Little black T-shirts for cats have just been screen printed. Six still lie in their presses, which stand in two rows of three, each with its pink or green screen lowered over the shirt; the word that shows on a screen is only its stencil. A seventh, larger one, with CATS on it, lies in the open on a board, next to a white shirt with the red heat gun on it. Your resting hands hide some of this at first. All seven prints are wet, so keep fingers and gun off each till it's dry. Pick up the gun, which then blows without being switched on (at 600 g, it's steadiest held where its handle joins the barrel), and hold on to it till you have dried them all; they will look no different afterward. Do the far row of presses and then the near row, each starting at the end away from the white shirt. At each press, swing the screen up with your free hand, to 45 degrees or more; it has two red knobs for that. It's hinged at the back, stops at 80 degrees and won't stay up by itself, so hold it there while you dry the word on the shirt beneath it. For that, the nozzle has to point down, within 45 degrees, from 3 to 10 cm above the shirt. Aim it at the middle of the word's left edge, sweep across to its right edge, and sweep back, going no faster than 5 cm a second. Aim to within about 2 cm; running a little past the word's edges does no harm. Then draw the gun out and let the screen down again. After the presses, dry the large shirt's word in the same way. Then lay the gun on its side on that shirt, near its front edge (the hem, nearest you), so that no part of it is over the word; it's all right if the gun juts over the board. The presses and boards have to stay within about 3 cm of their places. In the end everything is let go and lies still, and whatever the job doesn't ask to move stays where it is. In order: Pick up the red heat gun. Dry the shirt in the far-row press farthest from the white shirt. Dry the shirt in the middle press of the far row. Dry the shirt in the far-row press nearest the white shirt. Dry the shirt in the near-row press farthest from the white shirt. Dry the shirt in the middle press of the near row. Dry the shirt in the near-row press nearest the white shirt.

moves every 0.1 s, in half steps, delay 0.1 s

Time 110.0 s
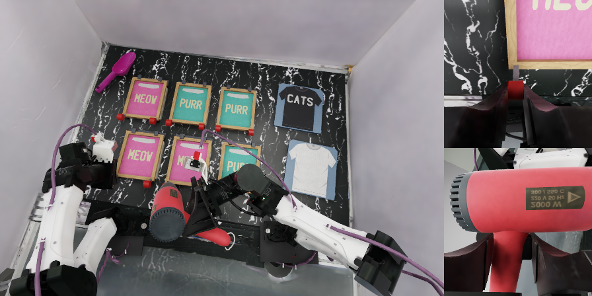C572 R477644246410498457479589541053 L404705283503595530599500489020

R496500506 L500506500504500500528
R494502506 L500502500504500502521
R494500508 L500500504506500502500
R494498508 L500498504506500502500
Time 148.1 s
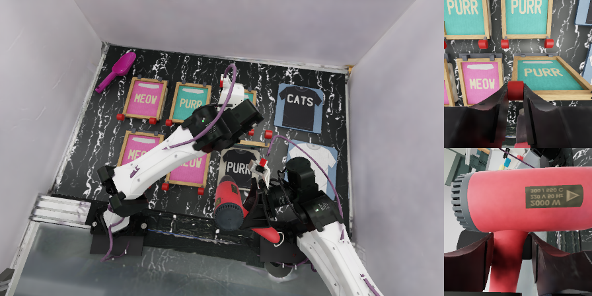C572 R512664251404513476499586551053 L504663317507579561599500488020

R507496522490516496490
R507496522490516496490 L498502496
R507496522490516496490 L498502496
R507496520490516496490 L498502494
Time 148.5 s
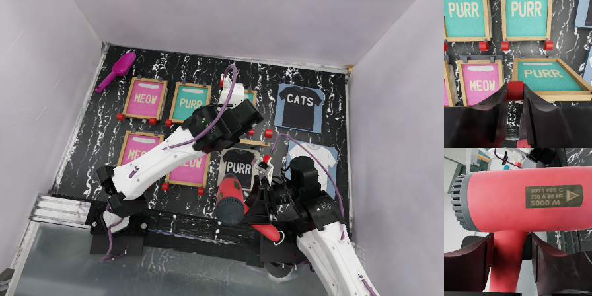C572 R513664254403513482503588547053 L504663317507578562599500488020

R507494520490516498490 L498502494
R507496522490516498490 L498502494
R507496524490516498490 L498502494
R507496524490516498490 L498502494
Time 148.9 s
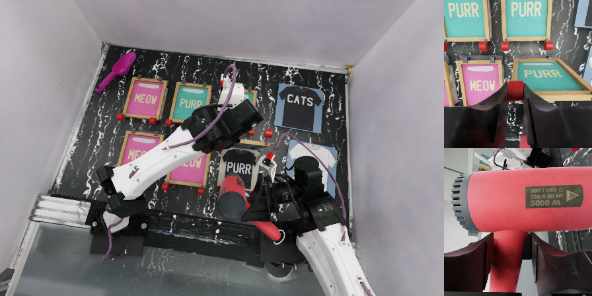C572 R514663256402513487507590543053 L504663317507578562599500488020

R509496526490516498490 L498502494
R509496526490516498490 L498502494
R509496526490516498490 L498502494
R509496524488516499490 L498502496
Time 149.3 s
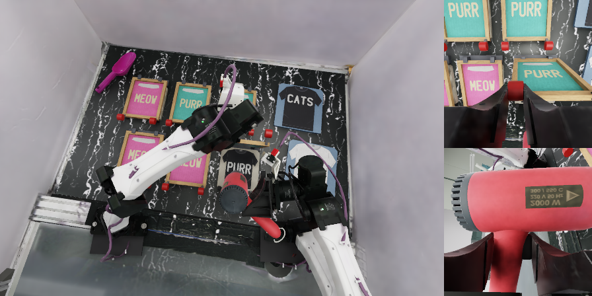C572 R515663259401513493510592539053 L504663317507578562599500488020

R509496524488516499490 L498502496
R511496523488516499490 L498502496
R511496523488516499490 L498502496
R511496525488516499490
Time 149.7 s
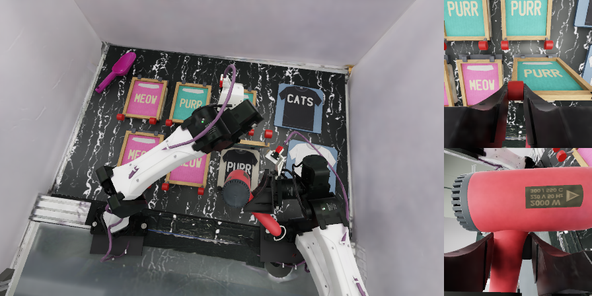C572 R516662262401513499512593534053 L504663317507579561599500488020

R511496523486518499490
R513496523486518499490
R513496523486518499490
R513496525486518499490
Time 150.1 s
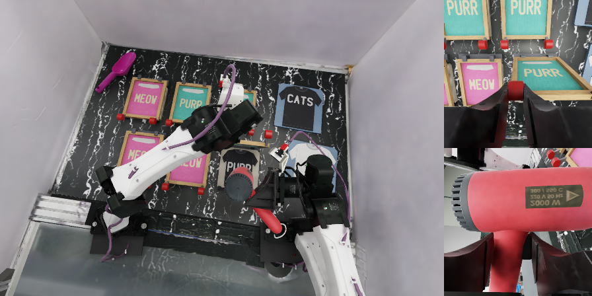C572 R518662265401513506514595529053 L504663317507579561599500488020

R513496523484518499490
R513496523484518501490
R513496519486516501490
R513498519488514501490
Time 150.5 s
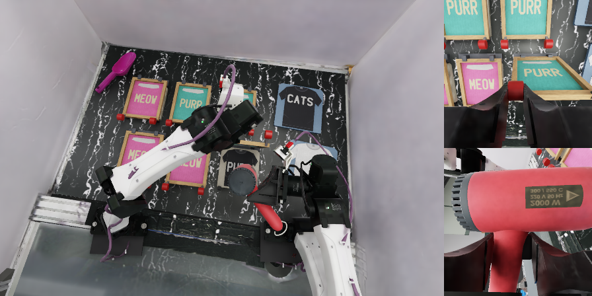C572 R519661267402513512515596523053 L504663317507579561599500488020

R513498519490514498490
R511498517490514498490
R509498512490510498490
R504496508494508498490
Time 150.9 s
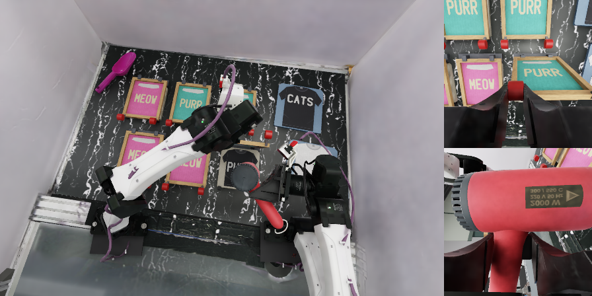C572 R521661269402513516516597520053 L504663317507579561599500488020

R504498508492506498490
R504496508494506498490
R504498508494506498490
R502496506
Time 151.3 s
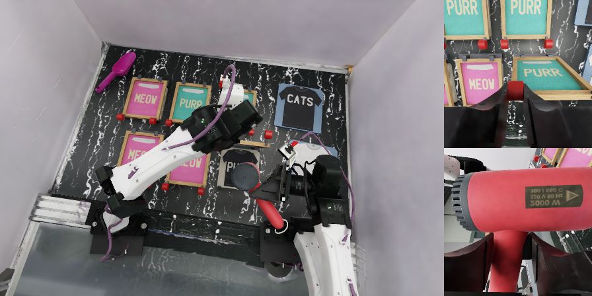C572 R521661270402513517516597518053 L504663317507579561599500488020

R502494506
R500494506
R500496506
R500496504
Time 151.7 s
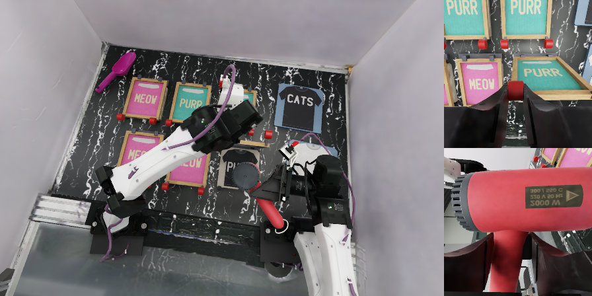C572 R521661270403513518516597516053 L504663317507579561599500488020

R500498504
hold
hold
hold
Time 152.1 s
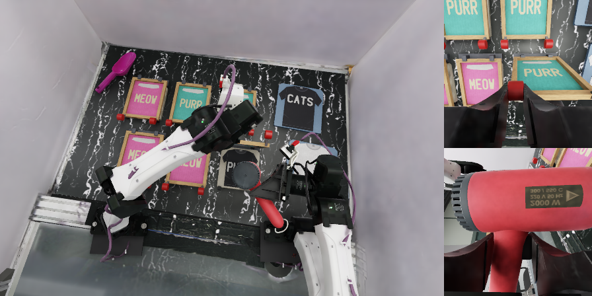C572 R521661270403514519517597516053 L504663317507579561599500488020

hold
R496500494506494500490
R491500488510490500490
R489500483516486499490
R487500479520484499490
R487502479522482499490
R487502479522482499490
